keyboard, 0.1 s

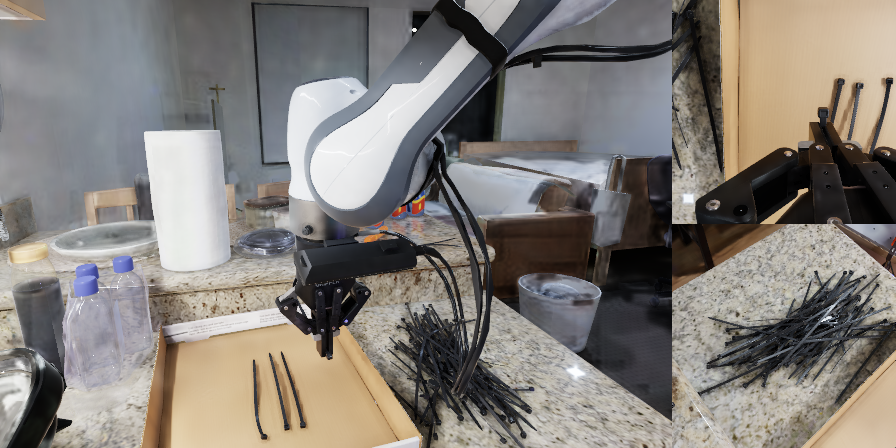R -21 301 495, -3 100 6, -93 0 -38, 4. Camera 417, 0 25 97, 100 2 0

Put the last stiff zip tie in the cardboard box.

> f18 w1 x4
